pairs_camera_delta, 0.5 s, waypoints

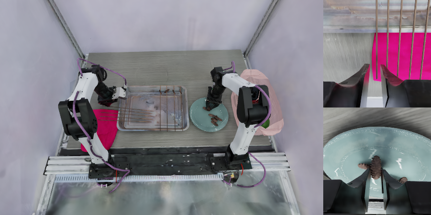R 274 -3 1029, -8 45 89, 95 29 -6, 18. L -287 -23 975, 29 46 84, 0 88 -48, 17. Camera 941, -1 -47 -88

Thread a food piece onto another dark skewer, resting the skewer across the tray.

R: position x=-18 y=+3 z=-40 rotation rx=+0.2 ry=-3.9 rz=-14.0 grip=-2 | L: grip=+1
